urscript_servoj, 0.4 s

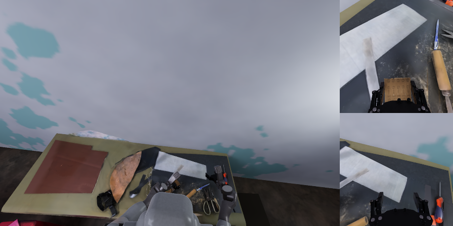R joints -9 11 22 -96 -12 29 41, 463 -345 213, 77 21 -61, 25 -97 -1, 70. L joints -14 7 49 -67 -8 29 -9, 423 -61 73, 44 -51 -74, -76 -65 -1, 60. Camera -61 2 1454, 70 1 -71, 3 -100 1
servoj([-0.1569, 0.1861, 0.3813, -1.6727, -0.2061, 0.5009, 0.7174]) # right
rq_move(0) # right
servoj([-0.2504, 0.1267, 0.8565, -1.1632, -0.1435, 0.5102, -0.1501]) # left
rq_move(37) # left

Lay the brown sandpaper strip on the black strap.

servoj([-0.2624, 0.1896, 0.8547, -1.1930, -0.1450, 0.5157, -0.2180]) # left
rq_move(75) # left
